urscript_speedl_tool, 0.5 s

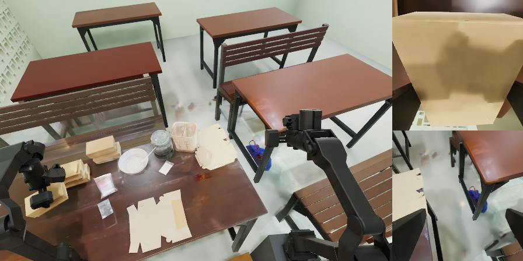R 321 579 487, -4 65 76, 100 1 4, 86. L -613 716 305, -17 96 -23, 59 -8 -80, 80. Camera 854, -2 75 67, 100 3 0

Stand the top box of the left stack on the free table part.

speedl(in_tool([0.000, 0.000, 0.000, 0.00, 0.00, 0.00]), a=5) # right
rq_move(0) # right
speedl(in_tool([-0.029, 0.072, 0.163, -0.38, 0.01, -1.10]), a=5) # left
rq_move(26) # left
